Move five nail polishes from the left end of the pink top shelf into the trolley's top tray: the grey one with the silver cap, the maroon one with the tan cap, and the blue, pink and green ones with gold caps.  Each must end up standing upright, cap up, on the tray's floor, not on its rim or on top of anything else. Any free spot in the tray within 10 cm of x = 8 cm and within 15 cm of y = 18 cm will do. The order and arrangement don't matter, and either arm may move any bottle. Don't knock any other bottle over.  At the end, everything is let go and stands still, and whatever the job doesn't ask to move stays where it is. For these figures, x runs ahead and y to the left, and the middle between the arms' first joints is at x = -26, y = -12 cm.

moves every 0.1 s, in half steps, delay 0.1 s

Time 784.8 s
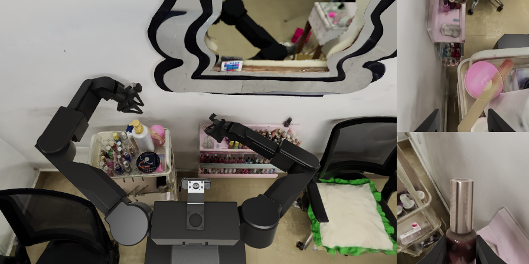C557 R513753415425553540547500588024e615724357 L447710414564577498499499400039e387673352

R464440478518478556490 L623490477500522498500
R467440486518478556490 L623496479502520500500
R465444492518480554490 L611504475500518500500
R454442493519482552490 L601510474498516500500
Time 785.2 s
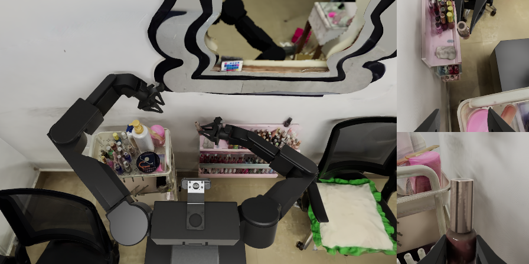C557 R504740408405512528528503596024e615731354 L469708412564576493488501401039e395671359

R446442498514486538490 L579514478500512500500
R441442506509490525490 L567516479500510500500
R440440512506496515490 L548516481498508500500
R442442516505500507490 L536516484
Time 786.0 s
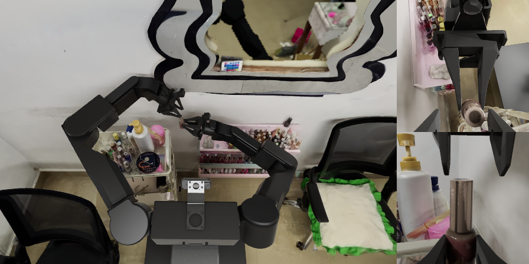C557 R485726408403486517517500599024e600738364 L486712410564576489483500402039e403672365

R503480506 L507502489
R503480506 L507502491
R502480504 L507502491
R502480504 L507502491
R502484504 L507500493
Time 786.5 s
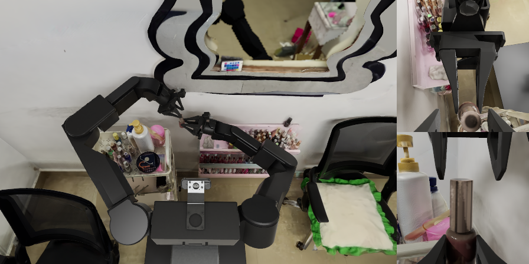C557 R485725408403485517517500598024e600738365 L487712409564576489482500402039e403672366

R500490502 L504502496
R500496500
hold
hold
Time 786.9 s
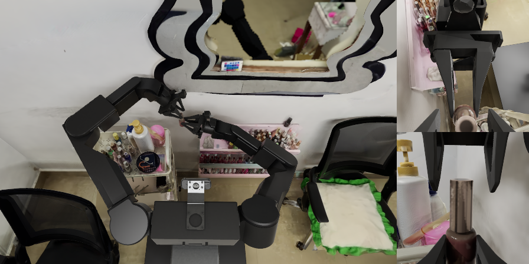C557 R485724408403485517518500598024e600737365 L487712408563576488481500402039e403672366

hold
L496502500
L492506497
L492504497500498500469
L492502499500498500469
L492500501500498500481
L490500503500498500491
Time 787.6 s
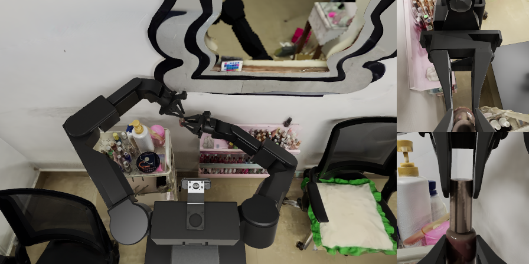C557 R485724408403485517517500598024e600737365 L488713408563577488481500402017e403672366

L490498503500498500491
L490498503500498500491
R500500500500500500517 L492498503
R502500500500500500517 L492498503
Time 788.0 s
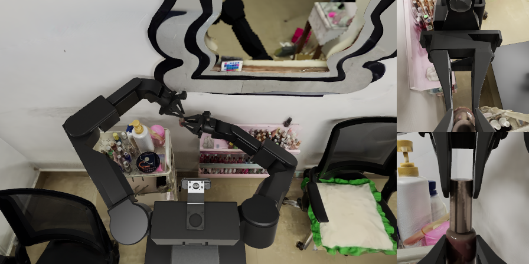C557 R485724408403485517517500598025e600737365 L488713408563577488481500402017e403672366

R502500500500500500515 L494498503
hold
hold
hold
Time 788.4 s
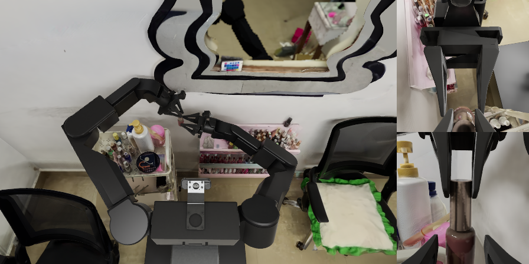C557 R485723408403485517518499598039e600737365 L487713408563577488481500402017e402672365

hold
R510504499 L494498501
R521506496 L486498503
R543514494498508500493 L459496510500490498490
R561524492498514498493 L434494519500478498490
R565546477496530496493 L399494524500460498490
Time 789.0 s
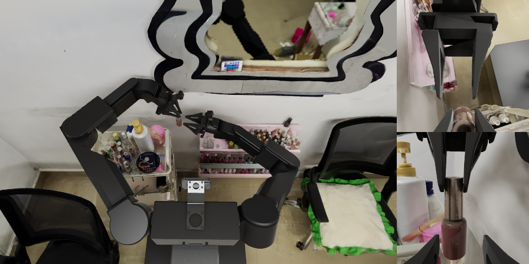C557 R490724409403485521521499598035e603737362 L482713409564577490484500401017e399673363

R559566472497544492500 L383492522500450500490
R547576451495550491500 L374488515502442500490
R536574447493556491500 L374492517502436502490
R528574441490556495500 L379498503502438502490
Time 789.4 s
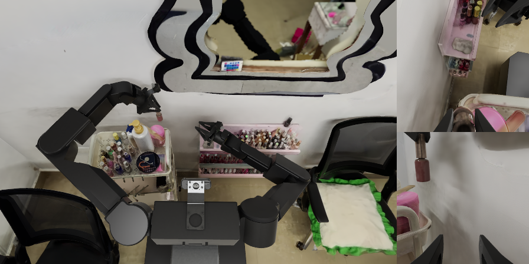C557 R505737410422492562563498578030e611747349 L455712417562576519531499405017e382675346

R524574440488556495500 L385500500502440502490e435526409
R518582444484558496500 L390502490502440500490e443530412
R512582445484556500500 L397500489502438498490
R513586451484556502500 L404506480502440500490
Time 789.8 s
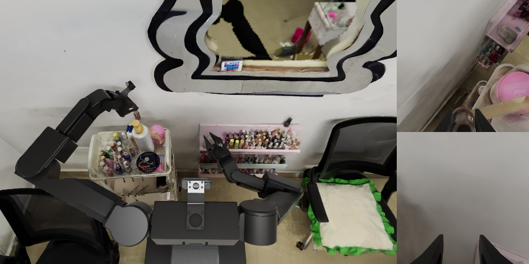C557 R515749404456498590590497544030e606760342 L433713418548577543568499426017e372679331

R521592458482560500500 L412500477502440502490
R522600466480562500500 L425506464502440502490
R521604472480562500500 L436506457502440502490
R529608475480566500500e386606383 L452508445502442502490
